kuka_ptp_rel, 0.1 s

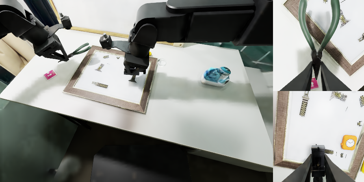R joints -80 19 94 -102 -80 2 70, 487 41 65, 1 26 -97, 100 -8 -1, 23. L joints 63 -59 -68 91 79 -30 -74, 550 289 64, 10 -26 -96, -86 -51 5, 15. Torso joints 140. Base. Camera 216 25 393, 49 0 -87, -1 -100 0

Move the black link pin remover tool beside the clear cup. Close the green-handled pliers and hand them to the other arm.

R: PTP_REL {A1 0.00, A2 2.41, A3 0.16, A4 -1.97, A5 0.30, A6 0.00, A7 -0.12}
R: GRIP(0.0)
L: PTP_REL {A1 0.00, A2 0.00, A3 -0.10, A4 0.79, A5 0.00, A6 -1.57, A7 0.23}
L: GRIP(0.0)
